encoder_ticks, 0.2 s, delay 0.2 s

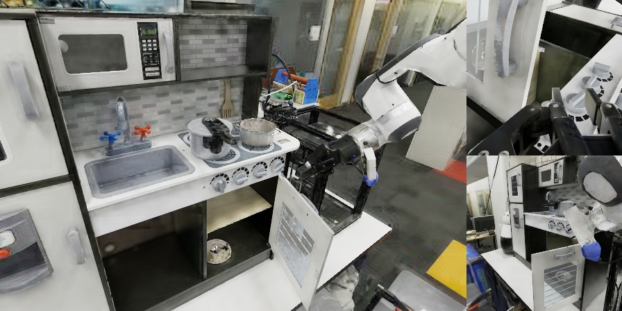R joints 16 6 -52 -135 68 106 -66, 491 -89 484, 41 76 -51, -2 57 82, 30. Camera 115 531 916, 65 -58 -48, -65 -76 4
2235,2122,1461,507,2824,3252,1298,30

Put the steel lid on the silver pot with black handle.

2394,2080,1598,483,2740,3567,1517,24
